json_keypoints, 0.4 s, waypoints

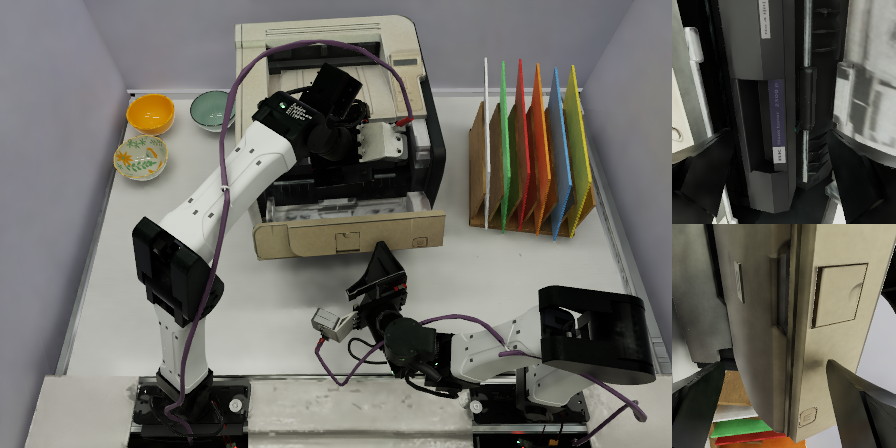R 211 -30 161, 92 39 -8, 8 1 100, 82. L 385 38 241, 41 -40 -82, -90 -7 -42, 76. Camera -167 46 958, 50 0 -87, 0 -100 0
{"right": {"points": [100.6, -76.8, 170.3, 206.8, -30.4, 110.5, 214.6, -29.2, 212.0]}, "left": {"points": [335.8, 87.0, 338.9, 341.6, 35.2, 220.6, 428.2, 41.7, 260.9]}}

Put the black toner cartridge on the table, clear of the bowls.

{"right": {"points": [101.0, -87.0, 151.8, 205.3, -48.2, 84.0, 217.2, -37.7, 184.5]}, "left": {"points": [351.8, 89.3, 332.9, 359.1, 36.7, 215.3, 444.4, 43.3, 255.8]}}
